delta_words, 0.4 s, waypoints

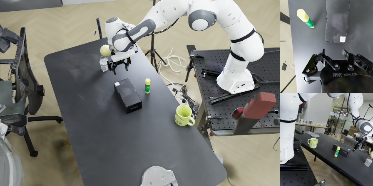R -119 1094 1018, 9 98 -19, -90 -1 -44, 73. Camera 1206, 0 79 61, 100 0 0

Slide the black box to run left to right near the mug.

R left 10 down 7 near 9 tipnear 1 cw 1 tipright 1 open 1
